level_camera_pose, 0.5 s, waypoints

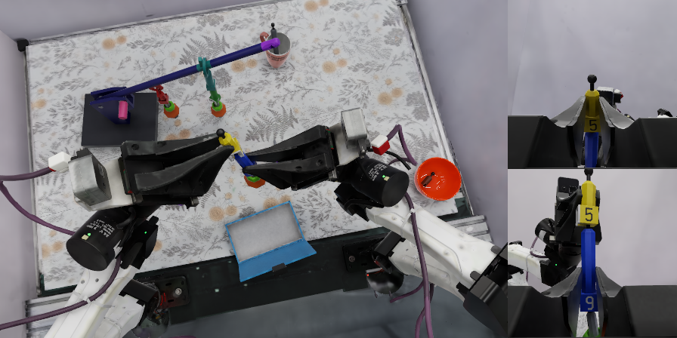R -3 467 98, -81 -59 0, -10 15 98, 15. L -46 388 103, 64 -66 39, 33 -22 -92, 14. Camera 883, 0 98 18, 100 0 0
R499617274419441500490515598015 L489597276564434539533478408014

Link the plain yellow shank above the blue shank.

R499617275419441501490515598000 L488597276563433539534478409000
